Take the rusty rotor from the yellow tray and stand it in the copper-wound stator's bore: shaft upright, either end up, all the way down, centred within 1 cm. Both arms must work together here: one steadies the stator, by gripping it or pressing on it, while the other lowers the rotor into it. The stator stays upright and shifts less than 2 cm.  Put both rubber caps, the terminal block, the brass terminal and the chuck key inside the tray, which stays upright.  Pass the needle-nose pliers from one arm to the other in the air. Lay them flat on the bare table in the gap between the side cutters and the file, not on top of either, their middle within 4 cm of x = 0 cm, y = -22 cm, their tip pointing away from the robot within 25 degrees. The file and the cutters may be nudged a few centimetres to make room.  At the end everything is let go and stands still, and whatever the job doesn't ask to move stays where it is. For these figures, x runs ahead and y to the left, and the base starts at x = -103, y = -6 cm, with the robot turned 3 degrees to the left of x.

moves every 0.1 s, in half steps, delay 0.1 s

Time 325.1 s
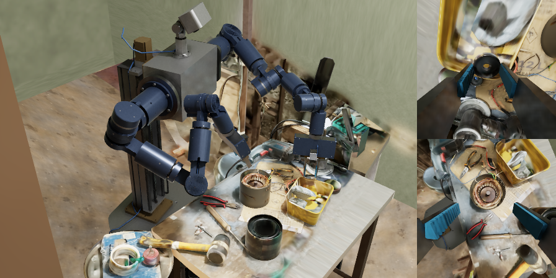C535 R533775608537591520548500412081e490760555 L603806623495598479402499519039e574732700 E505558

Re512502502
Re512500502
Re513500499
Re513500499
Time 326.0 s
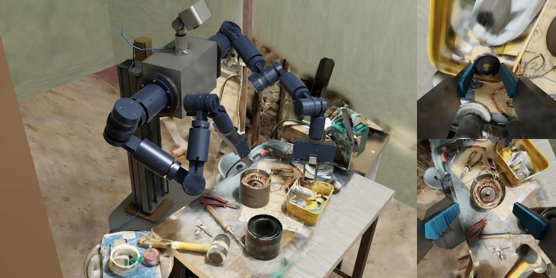C535 R533774608537591521548500412081e489760555 L602810622495598479402499519039e570727697 E505558

R501510502 L500528494
Re515508511 L500530494
R500492500e518502512 L498528494
R500486500e521496513 L500528496e499528498
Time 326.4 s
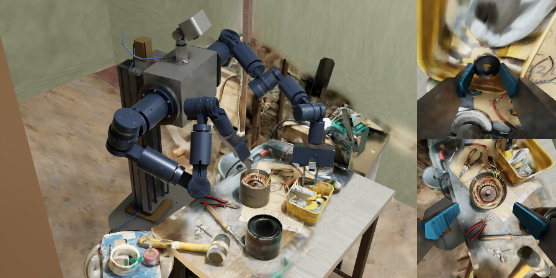C535 R533777608537590521548500412081e493763556 L602816621496598479402500519039e569731696 E505558

R498484501e521492513 L500530496
R496482502 L501526497
R496482502 L499522498
R498480501e518494527 L499520498
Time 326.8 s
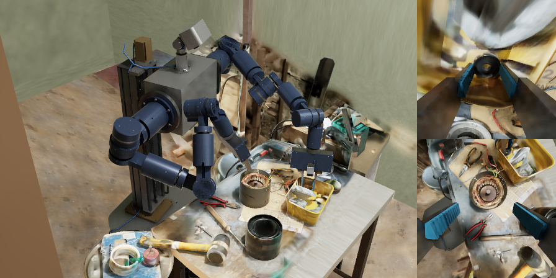C535 R533778608537590521548500412081e497766558 L601821620496598479402500520039e569737695 E505558

R498482501e511488517 L502512499
R498486501
R500488500 L499502498503502501514
R499492498 L499502498503502501510
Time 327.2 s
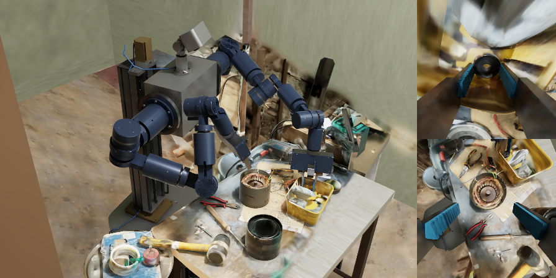C535 R533776608537590521548500412081e498766561 L602823620496598479402500519043e569739696 E505558

R498496501e499490492 L502500499503500501505
R500496500e497488488
R501496497
hold
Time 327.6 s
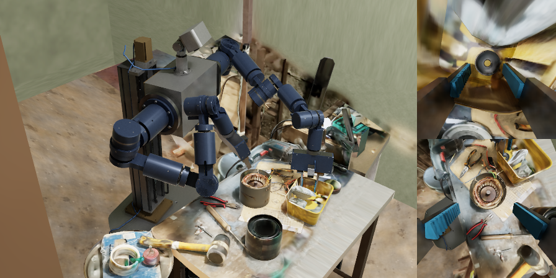C535 R533776608537591521548501412081e499766562 L602823620496598479402500519050e569740696 E505558

hold
L502486499
L502470499
L502448499
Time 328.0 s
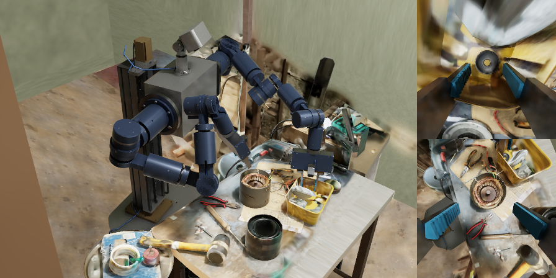C535 R533776608537591521548501412081e499766563 L602821621496598479402500519050e569738696 E505558

L501434502
R500496500 L502422504
L502416504e516466513
L503450501e513490510
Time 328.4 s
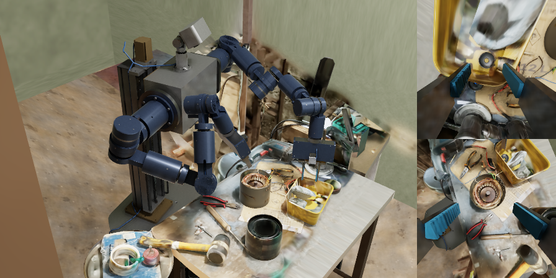C535 R534774608537590521548500412081e497765563 L601804621495598479402500520050e569729696 E505558

R498506501e503502497 L502486499e510508509
R498512501e508510499 Le512520508
R500518500e510516498 Le510526509
R498516501e512514497 Le510528509
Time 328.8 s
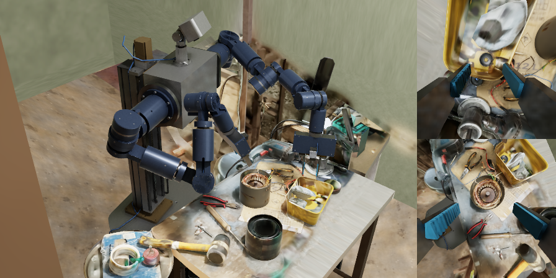C535 R534773608537590521547501412081e496763562 L602802621496598480402500520050e569726696 E505558

R498512501e514510497 Le510528509
R500508500e516506498 Le510528509
R500504500e517504499 Le510528509
Re520502501 Le510528509
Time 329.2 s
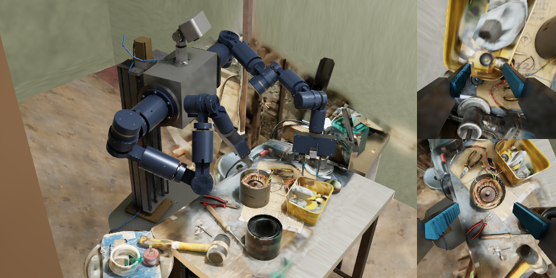C535 R533775608537590521548500412081e495765562 L602802621496598480402500520050e569726696 E505558

Re519500499 Le510528509
Re519500499 Le510528509
Re520500501 Le510528509
L503500501500498500500e503502501
L508504503501492502500e509512507
L512506508501486502500e519530516
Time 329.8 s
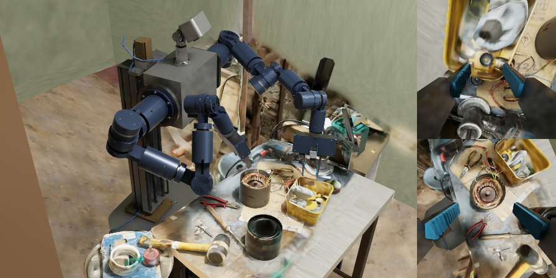C535 R533775608537590521548500412081e495765562 L602802621496598480402500519050e570727697 E505558

L517510515501480502500e532552526
R501504502 L523520523501474502500e536568535
L524522533500470500500e536566539
L520524539502468499500e531570543
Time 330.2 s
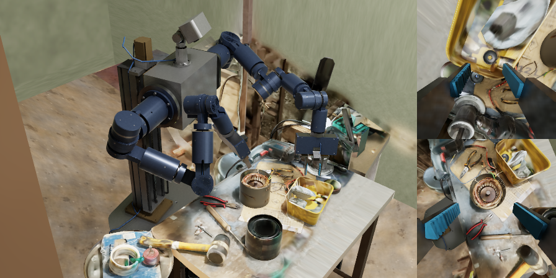C535 R533775608538590521548500412081e495766562 L605804624498598478400498501050e575736701 E505558

R499492498 L517522547503468501500e524564542
L515522546500468500500e523566545
R500504500 L510522546501470497500e518562544
R500504500 L507518543501476497500e513552538
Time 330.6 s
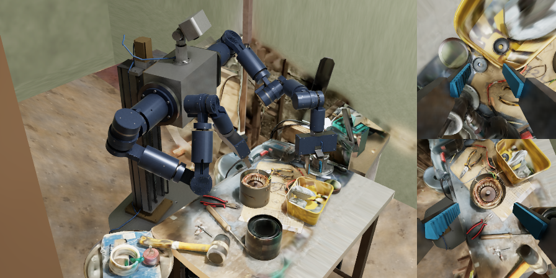C535 R533775608537591521548500412081e494765562 L609808633504598479403498476050e580750710 E505558

L503514533500482500500e510540530
L500510522500490500500e508524518
L499504509e505512507
hold
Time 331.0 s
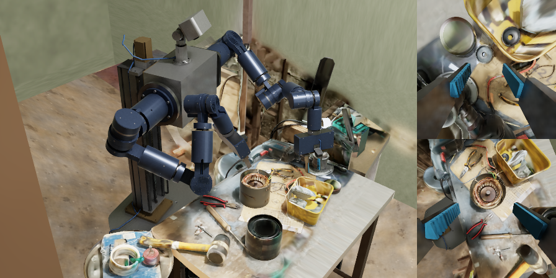C535 R533775608537591521548500412081e494765562 L609811639507598480406499466050e582756716 E505558

hold
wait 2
L502510499
L504522498501496502500
L503526497
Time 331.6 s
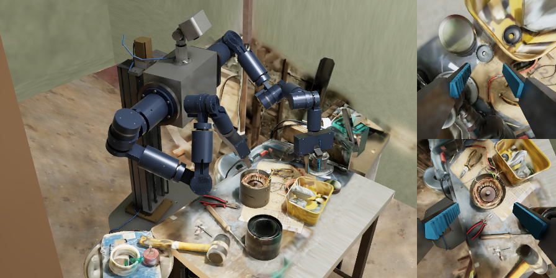C535 R533775608537591521548500412081e494765562 L610813639506598481407499464050e581757716 E505558

L503526497502498499500
L502518499
L500518496500498500500
L501524493
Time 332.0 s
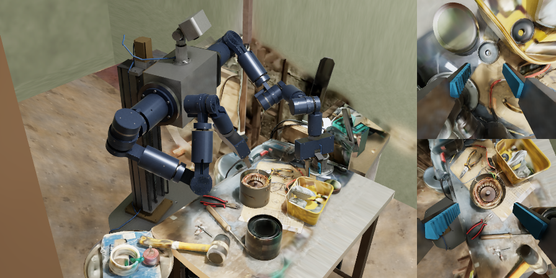C535 R533775608537591521548500412081e494765562 L611818639507598482407500463050e581758716 E505558

L504526494501498502500
L504524494
L502522490
L502518490
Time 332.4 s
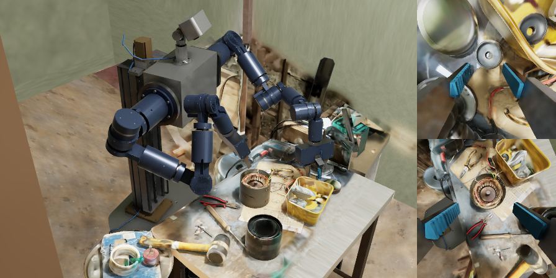C535 R533775608537591521548500412081e494765562 L612824638506598482408499461050e579758714 E505558

L503514492
L504508494
L502504495
hold
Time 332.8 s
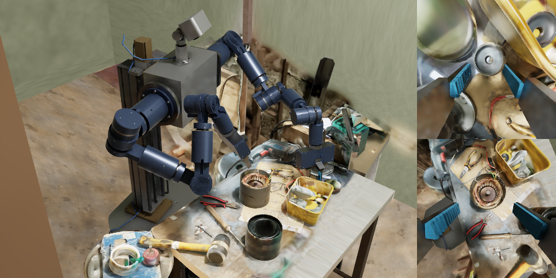C535 R533775608537591521548500412081e494765562 L612827637506598482408499461050e578758713 E505558

hold
L502498499500500500460
L502498499500500500460
L500498500499500498462
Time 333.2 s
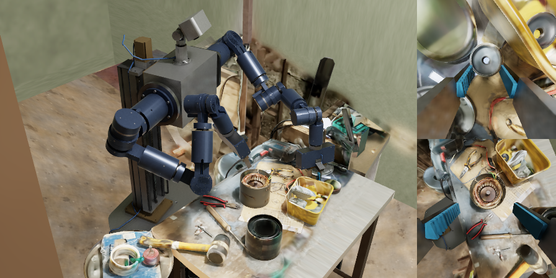C535 R533775608537591521548500412081e494765562 L612827636506598482408499461040e578758712 E505558

L500498500500500500462
L500502500502500499462
L500486506
L498474516
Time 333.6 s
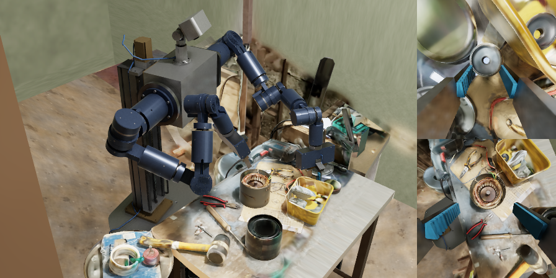C535 R533775608537591521548500412081e494765562 L612826636507598482408500461040e578758712 E505558

L495456515
L498442516
L501418513
L502400510
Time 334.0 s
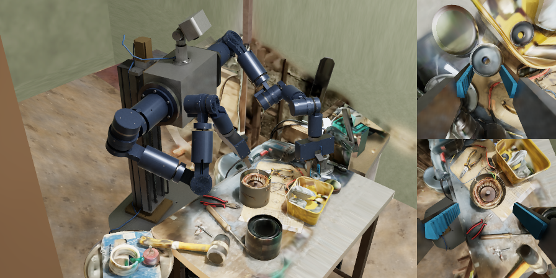C535 R533775608537591521548500412081e494765562 L611815639507598482407500462040e580757714 E505558

L502440504
L500486500
hold
hold
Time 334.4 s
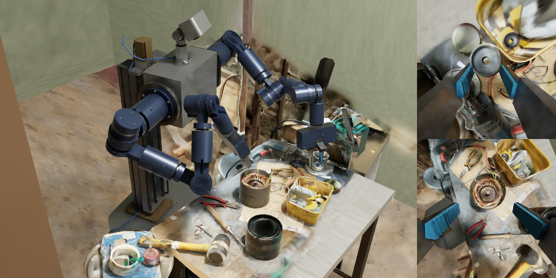C535 R533775608537591521548500412081e494765562 L612804639508598481407500462040e582751714 E505558

L500500496500504500490e500498500
L498502486498518496490e498494494
L495504472499534492490e496494491
L492506460498544490490e494488485
L492504454497550486490e491486484
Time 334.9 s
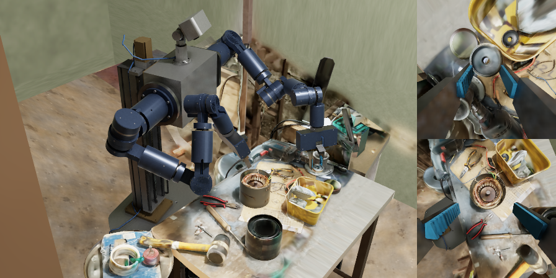C535 R533775608537591521548500412081e494765562 L611806635508598480401505484040e582750712 E505558

L492504454498552484490e491486482
L492504454499550483490e490484480
L494502459498546486490e491486482
L496502469500534489490e493490488
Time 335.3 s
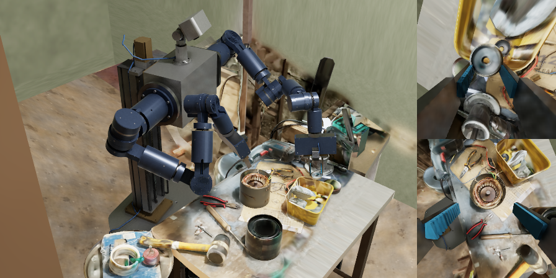C535 R533775608537591521548500412081e494765562 L610807626511596475403515519040e580748709 E505558

L497500482499520492490e497492493
L499498492498508496490e500498500
hold
hold
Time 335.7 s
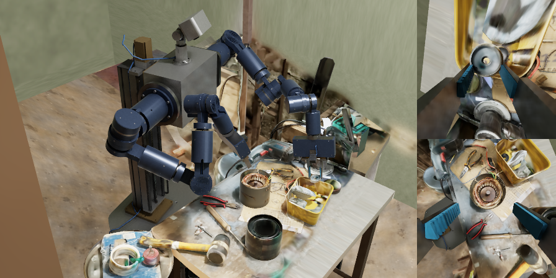C535 R533775608537591521548500412081e494765562 L608807622511596473407520532040e579747708 E505558

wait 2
L501512497
L500522494
L500526494
L500520496
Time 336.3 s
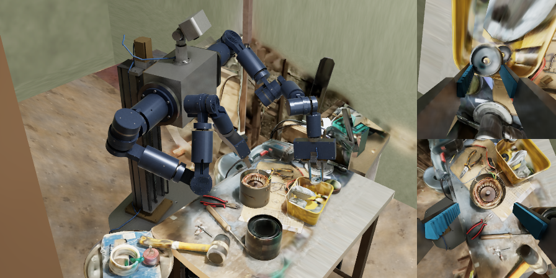C535 R533775608537591521548500412081e494765562 L609811622512596473407520531040e579748708 E505558

L500520496
L501524493
L501526493e483506485
L500520496
